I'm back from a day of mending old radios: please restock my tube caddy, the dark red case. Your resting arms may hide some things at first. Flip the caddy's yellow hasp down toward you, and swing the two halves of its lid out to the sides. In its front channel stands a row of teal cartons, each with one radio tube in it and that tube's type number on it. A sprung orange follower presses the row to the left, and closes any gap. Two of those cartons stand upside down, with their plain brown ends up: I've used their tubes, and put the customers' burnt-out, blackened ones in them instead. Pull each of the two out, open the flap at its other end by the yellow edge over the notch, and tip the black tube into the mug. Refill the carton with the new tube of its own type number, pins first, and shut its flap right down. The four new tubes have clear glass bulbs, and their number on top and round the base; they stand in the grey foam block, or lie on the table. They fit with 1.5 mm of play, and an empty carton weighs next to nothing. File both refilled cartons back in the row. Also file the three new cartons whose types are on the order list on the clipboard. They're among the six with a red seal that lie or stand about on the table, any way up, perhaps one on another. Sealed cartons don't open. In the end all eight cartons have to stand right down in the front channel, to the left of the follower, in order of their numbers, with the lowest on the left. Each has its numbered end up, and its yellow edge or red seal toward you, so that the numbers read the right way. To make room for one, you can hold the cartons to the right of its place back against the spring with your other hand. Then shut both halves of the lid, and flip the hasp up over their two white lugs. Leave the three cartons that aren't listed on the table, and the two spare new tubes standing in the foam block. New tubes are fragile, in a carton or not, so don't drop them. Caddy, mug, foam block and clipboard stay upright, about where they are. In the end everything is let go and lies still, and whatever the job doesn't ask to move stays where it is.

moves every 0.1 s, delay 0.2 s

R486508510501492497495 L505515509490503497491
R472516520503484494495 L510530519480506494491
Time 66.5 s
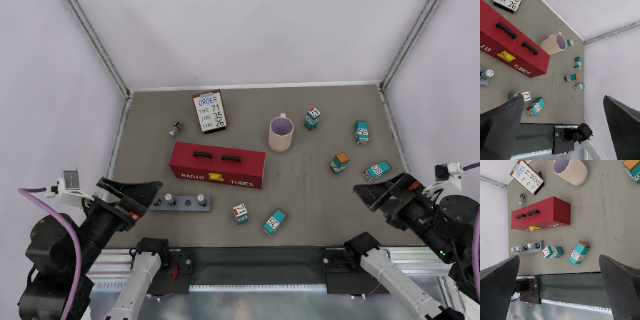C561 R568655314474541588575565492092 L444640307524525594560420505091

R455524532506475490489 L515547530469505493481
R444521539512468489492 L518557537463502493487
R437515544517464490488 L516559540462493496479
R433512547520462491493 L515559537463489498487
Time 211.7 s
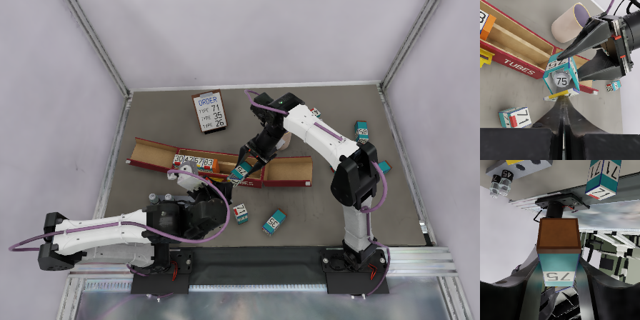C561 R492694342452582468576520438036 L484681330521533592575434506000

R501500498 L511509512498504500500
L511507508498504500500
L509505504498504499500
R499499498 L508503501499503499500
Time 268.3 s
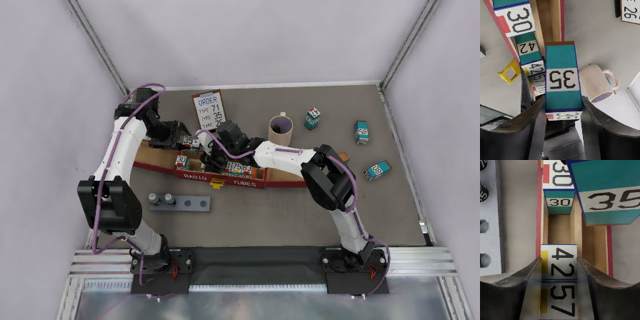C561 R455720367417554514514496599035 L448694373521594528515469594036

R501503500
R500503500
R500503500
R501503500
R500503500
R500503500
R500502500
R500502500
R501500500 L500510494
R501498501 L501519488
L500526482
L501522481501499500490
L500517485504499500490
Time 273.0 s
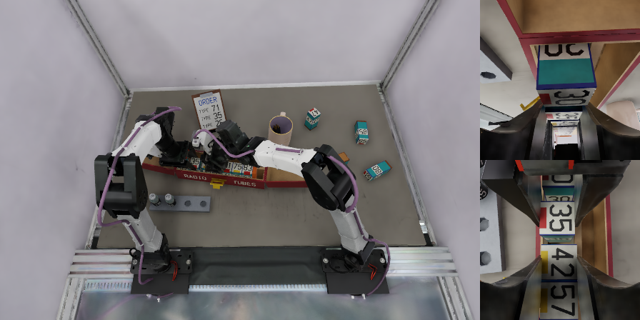C561 R456720367418555514514497599036 L449720367518598501515497599036

L500498500500500500523
L500496500500500500523
R492501501 L500496500499500500520
R485502502 L499496496
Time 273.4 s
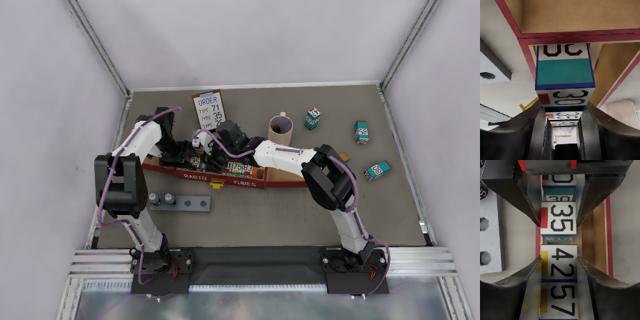C561 R456720367418555514514497599036 L449720367518598502515495599047

R480502503 L495483495
R475502504 L491470496
R472502504 L485458496
R470502505502500503490 L481453494496501501500
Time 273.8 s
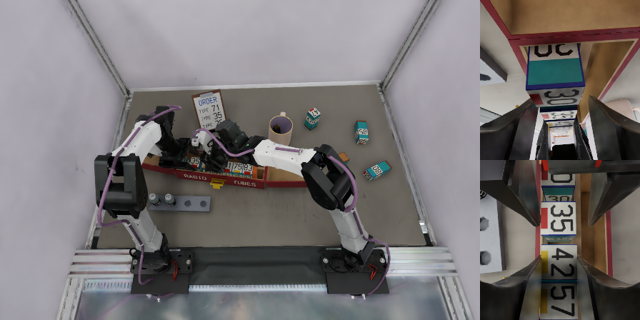C561 R456720367419557513515498599036 L449719369518598504515494599057

R470502506503500503490 L471460491496501501500
R469502507503500503490 L465467489495502501500
R473502506503500503490 L473481484493503500500
R477502506504500503490 L484489483493503500500
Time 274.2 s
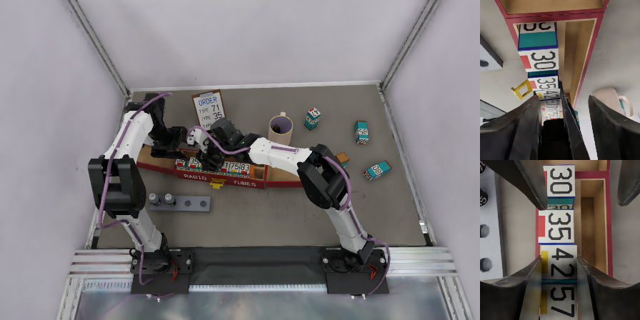C561 R453720368419557512515499599036 L444707373517598508512490599057

R481503505504500503490 L495495483493504499500
R481502504504500503490 L499496484494504499500
R481502504504500503490 L500496486494504499500
R481502504504500503490 L500496487495504499500
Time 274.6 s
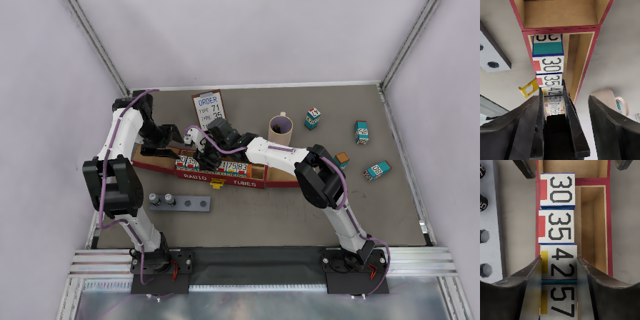C561 R451720368419558512514499599035 L438704372516598506512492599057

R484502505504500503490 L500496490496503499500
R487502504504500503490 L500496492497502499500
R487502505504500504490 L500497495
R487502505504500504490 L500498498
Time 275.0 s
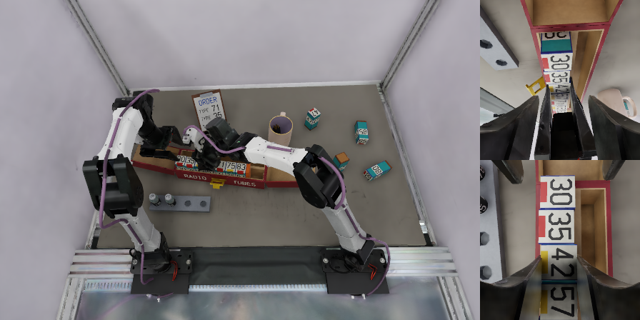C561 R450720368419558512514499599035 L438704370516599502515495599057

R487502505504500504490
R487502504504500504490
R487502505504500504490
R487502504504500504490
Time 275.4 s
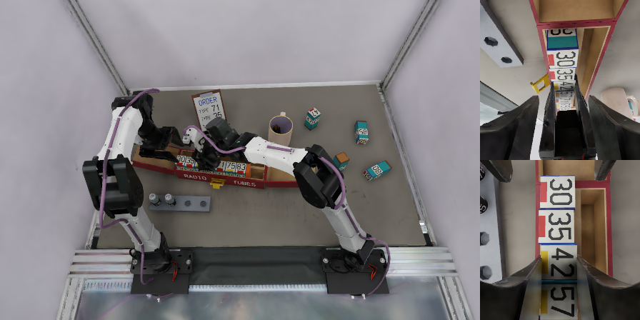C561 R450720368419558512514499599035 L439703368517599501516497599057

R487502505504500504490
R487502504504500504490
R487502504504500504490
R485502505504500504490
R482502505504500504490
R480501505504500504490
R478501506504500504490
R477501506504500504490
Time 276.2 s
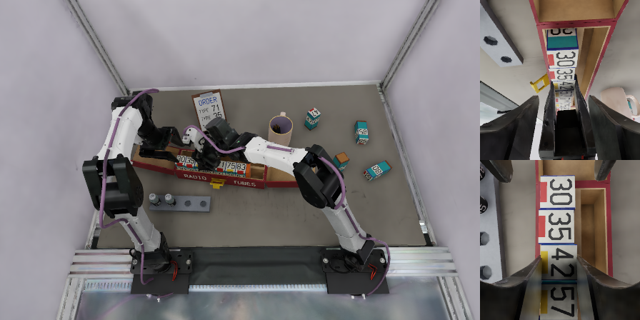C561 R450720368420558512515500599035 L439703368517599500516497599057

R475501506505500505490
R477501505505500505490
R478501504505500505490
R479500503505499506490
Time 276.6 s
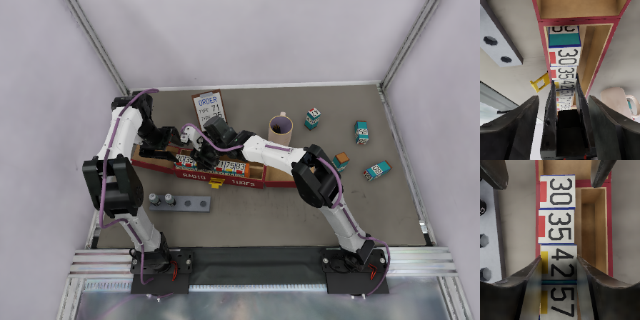C561 R449720369420559512515500599035 L439703368517599501516497599057

R479501503505499506490
R479500503505499506490
R479501503505499506490
R479501503505499506490
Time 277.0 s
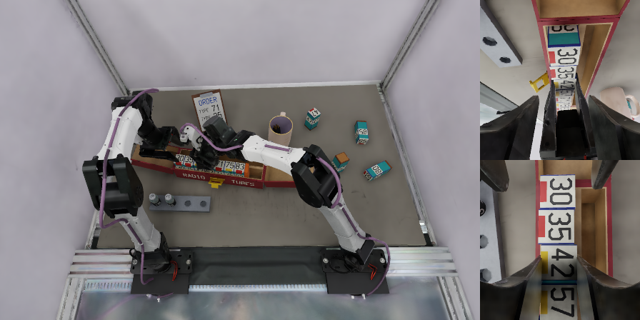C561 R449720369421560512515500599035 L438703369517599501516496599057

R479501503505499506490
R479501503505499506490
R479501503505499506490
R479501503505499506490
R479501503505499506490
R479500503505499506490
R479501503505499506490
R479501503505499506490
R500500500500500500490
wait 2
R498501498
R499499497500499500528
R501498498500500500528
R501497499500500501523
R498495498
R499478496500498503500
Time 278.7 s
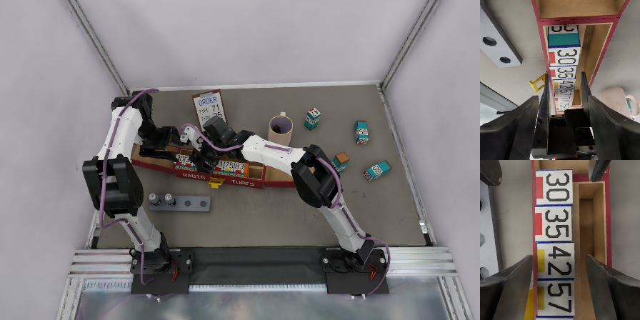C561 R450721370422562514517500599061 L438703369517599501516496599057

R501462495500497503500
R504446495500497503500
R502427497502497506500
R521435499502500504500
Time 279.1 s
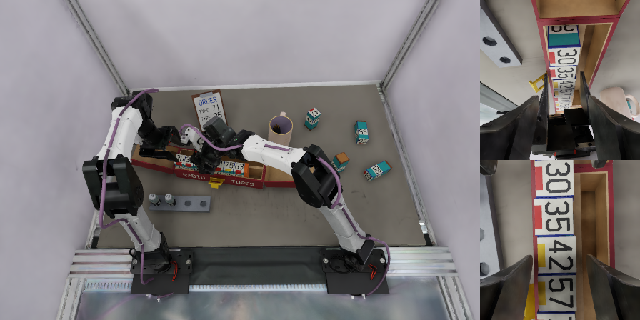C561 R452722369425565513518501598062 L438703369517599501516496599057

R542449499502502501500
R566466501501505497500
R581482502500507493500
R585486502500509493500
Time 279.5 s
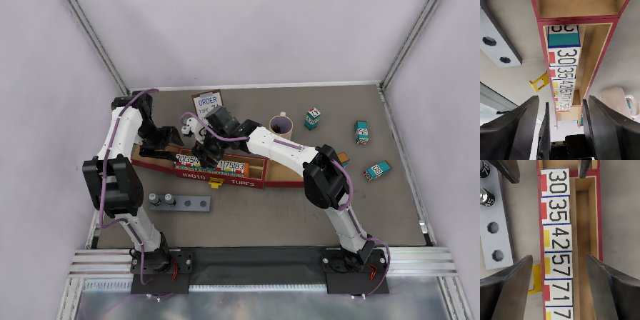C561 R458709369426566514520502598062 L438703369517599501516496599057

R585485500500509493500
R583480499501510494500
R582475499501511495500
R582476498501512495500
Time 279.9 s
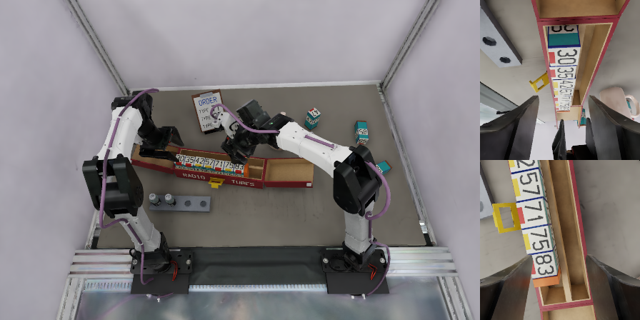C561 R486708371436574521534502594062 L438703369517599501516496599057

R583479496499513494500
R584484495498515494500
R584487494497516494500
R584493493496518493500
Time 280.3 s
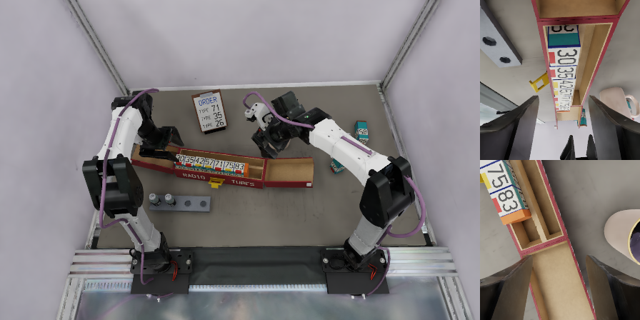C561 R513701373447578532550499587062 L438703369517599501516496599057

R584496493495519493500
R582503493494520493500
R582509493492521494500
R580519493491522494500
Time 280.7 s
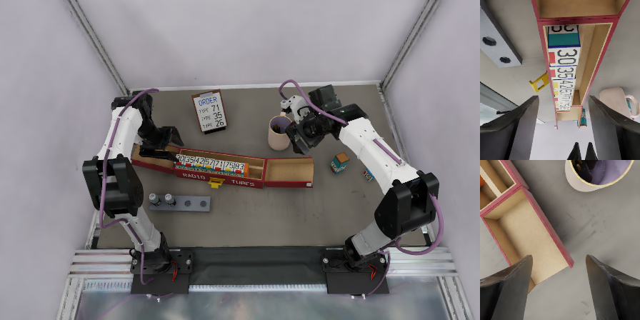C561 R542699375462583540569497572062 L438703369517599501516496599057

R576526494491522495500
R561531495491517496500
R547533497492513497500
R524525500495506499500
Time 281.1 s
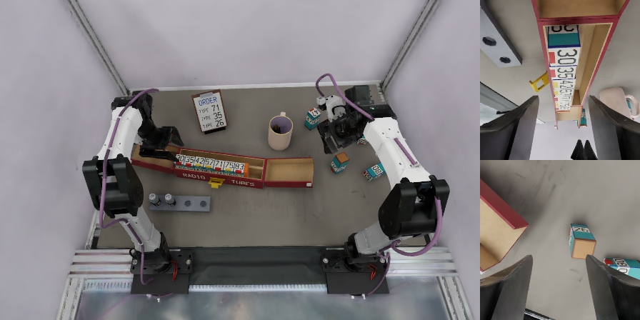C561 R570704374480589540587497550062 L438703369517599501516496599057

R508517501
R499507503
R496503505503497502500
R496503504502497502500
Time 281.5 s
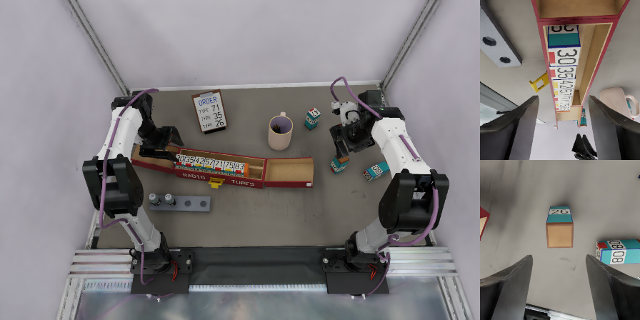C561 R580711372487593535591498541062 L438703369517599501516496599057

R496503504502497502500
R496502503502497502500
R497502502501498502500
R497501501
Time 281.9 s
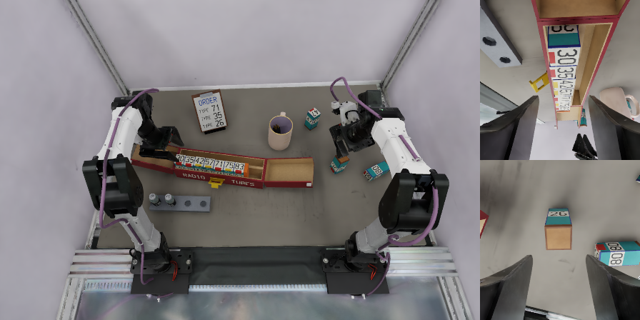C561 R580711373487592536591497541062 L438703369517599501516496599057

R497500501
R497500500
hold
hold
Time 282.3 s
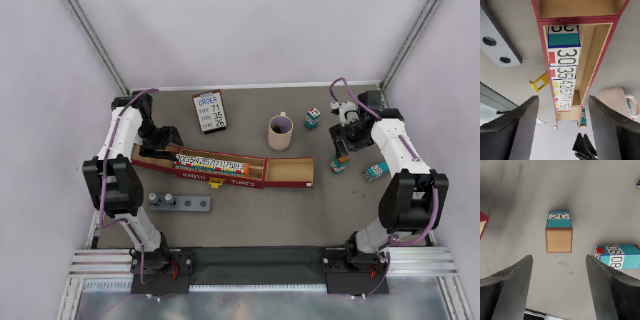C561 R579712374486592537590497543062 L438703369517599501516496599057

hold
hold
hold
R501515500 L503498499508509498500
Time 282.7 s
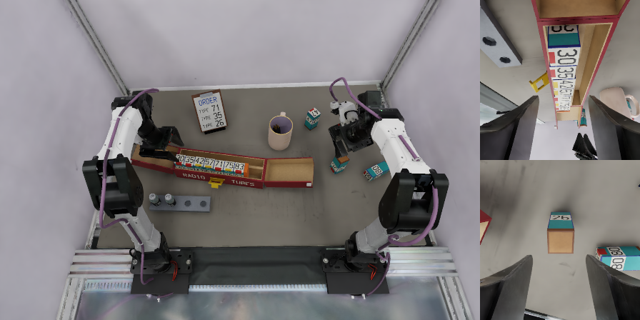C561 R579712374485592537590498543062 L438703369517599501516496599057

R501529501 L507495498516518496500
R501540501499501499500 L510493497524526494500
R501541505 L512488496530532494500
R501526509503502499500 L513484498535535495500
R501511511504502499500 L513485501537537496500
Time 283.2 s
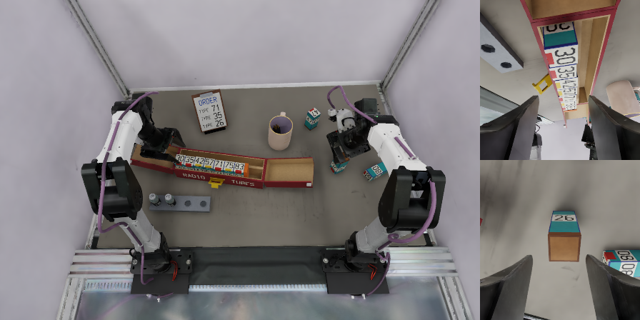C561 R579721372484593533590500543062 L440704367521597508527487595057

R502500511505502499500 L514487502537538498500
R502497509504502499500 L513488503538538499500
R501498506 L513488504539538501500
R501498503 L513487503540538502500
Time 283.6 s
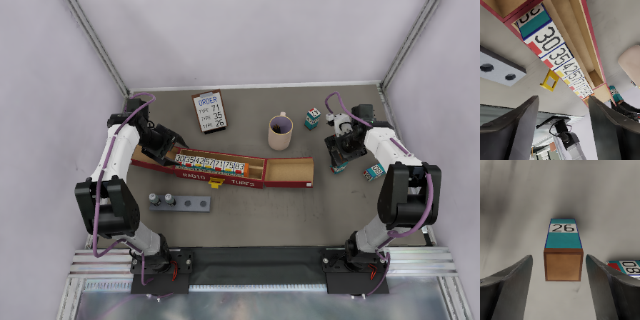C561 R579726373484592535590499543062 L442701365530591528552460575057

R501499502500502499462 L513486504541537504500
R501499501500501499462 L514485504542537505500
R501499501500501499473 L514485504543536506505
R501499501500500500489 L515485504543536507505
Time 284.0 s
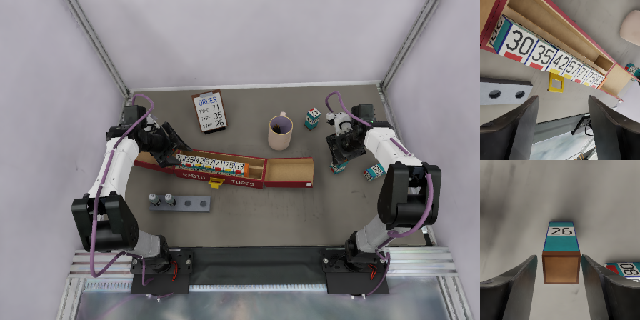C561 R579726374485592536591498542044 L444699364540581543571443541057

R500484501500500500489 L515485504544535508505
R500469501500500500489 L516484504545535509500
R495453507504502503490 L516484503545534510500
R490442513508504505490 L516483503546533511500
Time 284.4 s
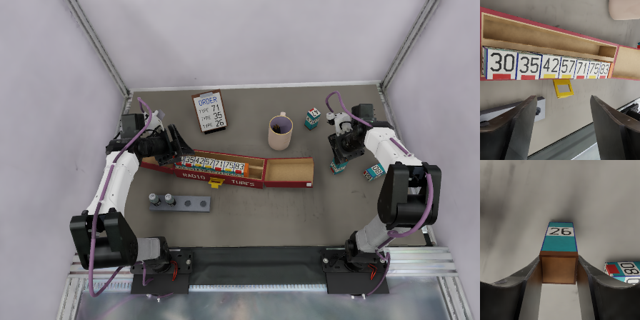C561 R579725374485592536591499542036 L446698363550567555580440499062

R474435520515508513490 L517482502547532512500
R460428525521511520490 L517482502548532512500
R439427524524510530490 L517482502548531513500
R425428524526509537490 L517481502549530513500
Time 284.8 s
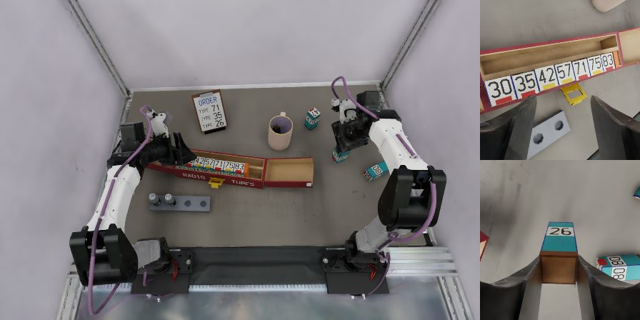C561 R577712379484589544593499536036 L448696363560552561580455460063

R415436516523506543490 L517482501549529513500
R409446506519503547490 L518481500550528514500
R404463492511498549490 L518480500550527514500
R402469485506495549490 L518479499551526514500
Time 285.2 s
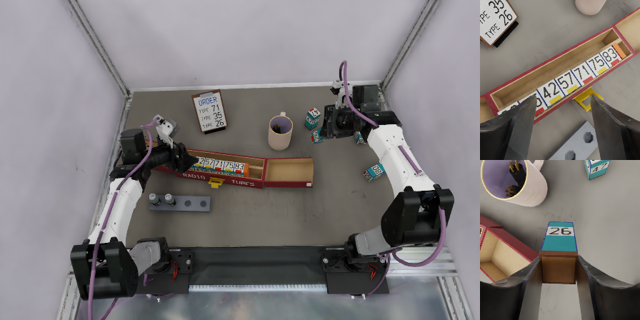C561 R558694385466569563594521529036 L451695363569536562570485431063

R403472481502491549490 L517479498551524514500
R404472478500489549490 L517480496552523515500
R407471477497486549490 L517479495552522515505
R409471477494485548490 L517479495553522515505
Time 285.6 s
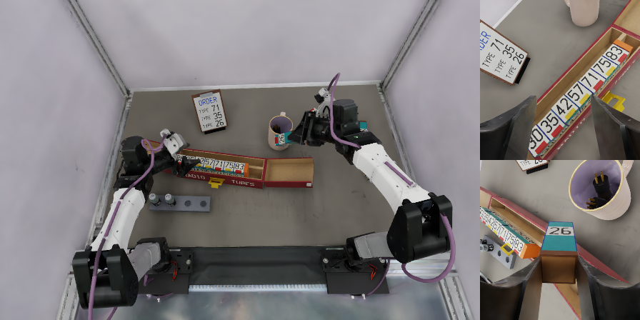C561 R530693378439550562577557530036 L453693363578522559555522419063

R414469484492483548490 L516479495553521515500
R419469488490482547490 L516480493553520515500
R432460498492484545490 L516481492553519514500
R444450505495485543490 L516483491552518514500
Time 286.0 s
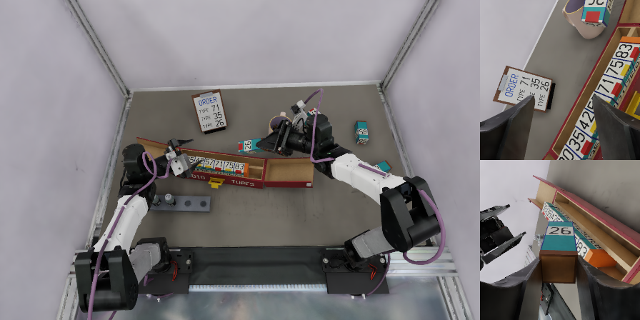C561 R502693372417527549543586527036 L456689364585510551536560429067

R465447505500489533490 L516484491552517514500
R481444504507493524490 L516483490553516514500
R493450497510495516490 L516483488554515513500
R496461494510496510490 L516485486554515512500
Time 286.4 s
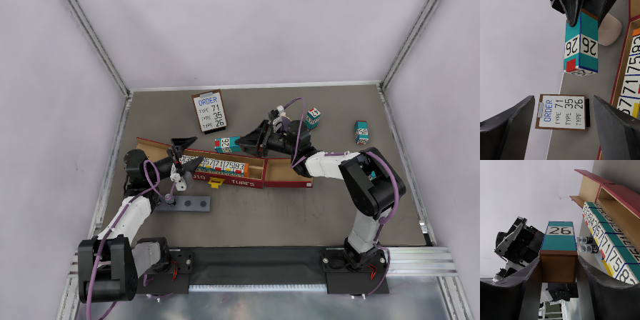C561 R486692374408506539512598514036 L459686364591502541518588456067

R496471494508496507490 L514485486551514511500
R496475495508497505490 L513484485548512510500
R497478496507497504490 L511485485536509508500
R498485496506498502490 L508488485525506505500
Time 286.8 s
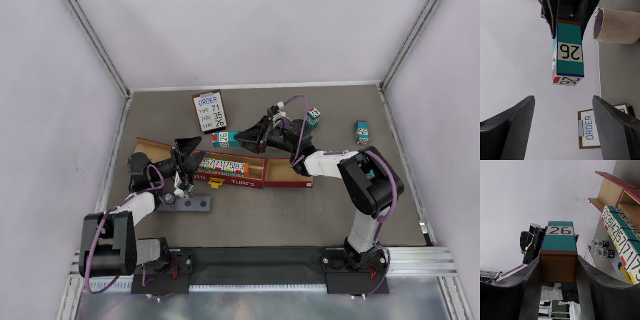C561 R485685374407497537504598517036 L462684364596497529505600493067

R500492497503499501490 L506492487516504503500
R500496498 L505495489510503502500
R501497499 L505498491507502501500
R501498500 L504500492505502501500
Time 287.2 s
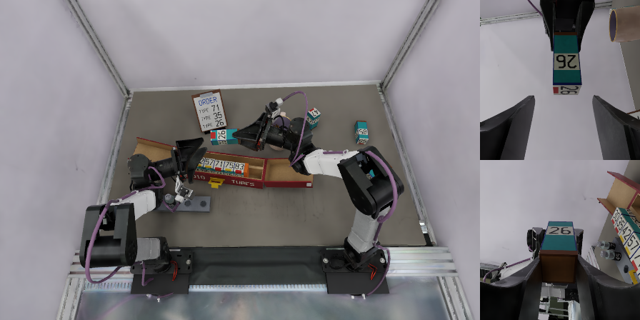C561 R484681373406493534500598522036 L464681362597496523501599514067

L503501493504501501500
R500502501 L502501495
R500503501 L501500497
R500503501
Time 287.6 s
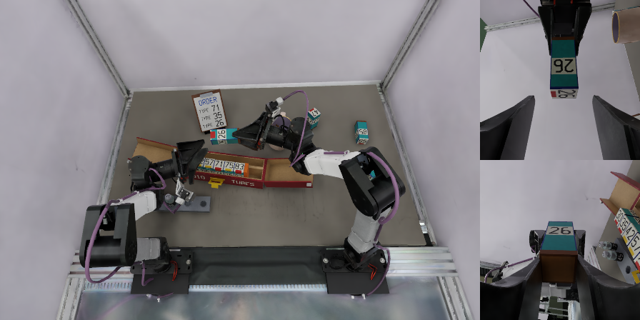C561 R484680373406491534500597523036 L464681361598496521500598519067

R500503501
R500503500 L500502501
R500503500 L500502501
R500503500 L500502501
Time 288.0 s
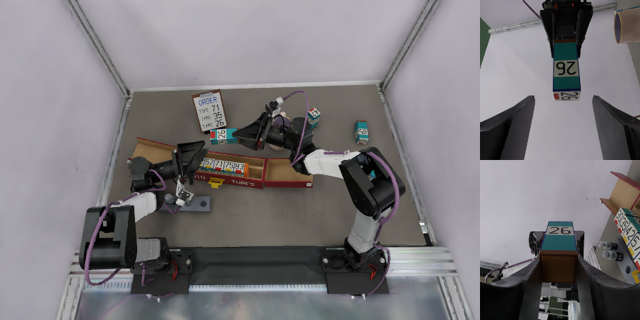C561 R484679373406491534500597523036 L465680360598496521499598521067

R500503500
R500503500
R500502500
hold
L502500507499500498500
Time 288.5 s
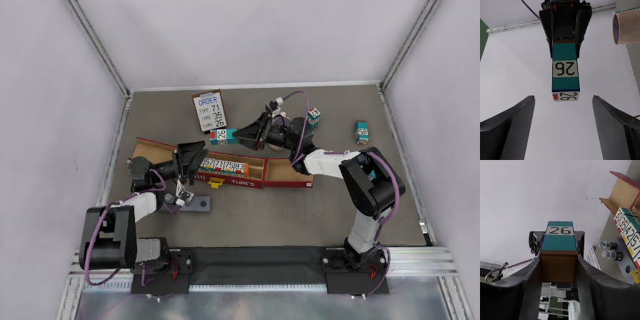C561 R484680373406492534500597523036 L465681360598496521499598520067

L505500513498500497500
L505500513498500497500
L502497511
L508488513503499499500
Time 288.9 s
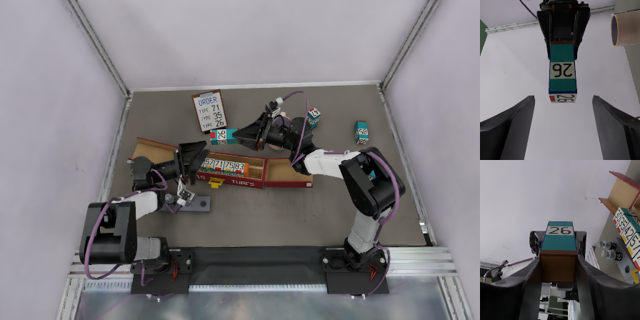C561 R484680373406492534500597523036 L466683361598496520500598517067

L516486518503499499500
L523487523503499499500
L523490527
L513495523500497500500
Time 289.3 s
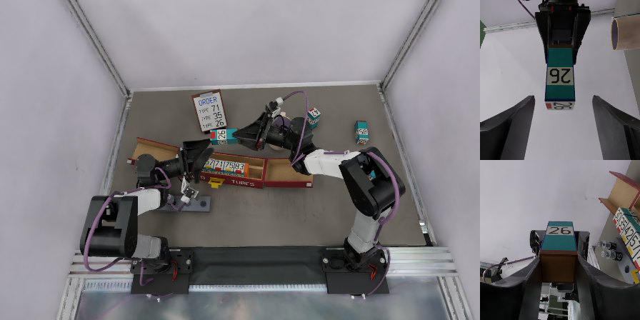C561 R484680373406492534500597523036 L470682363598495519502598517067

L505496518501496500500
L499496512501497500500
L498495509502498500500
L499495507
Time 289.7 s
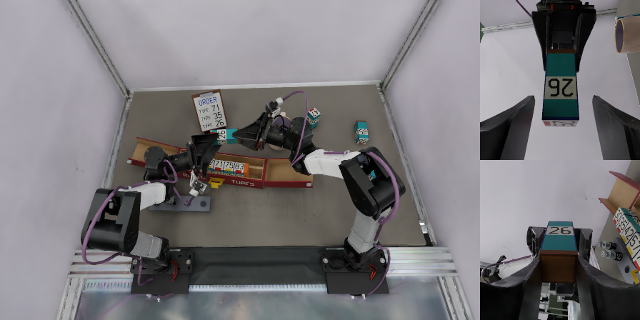C561 R484680373406492534500597523036 L475681367598495520502599516067

L499494507
L499495506502499500460
L500497505502499500460
L500499502501500500467
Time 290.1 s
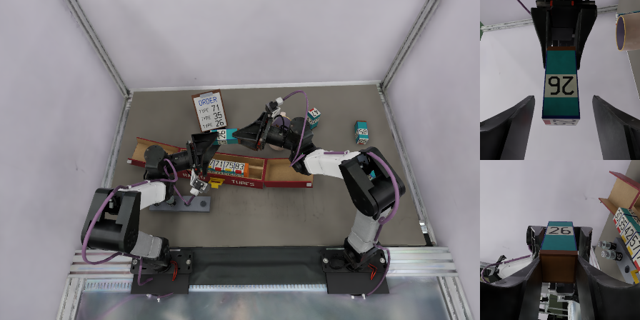C561 R484680373406492534500597523036 L475680368598495521502598517062

L500499501500500500489
L499499501500500500489
L500499500500500500489
hold
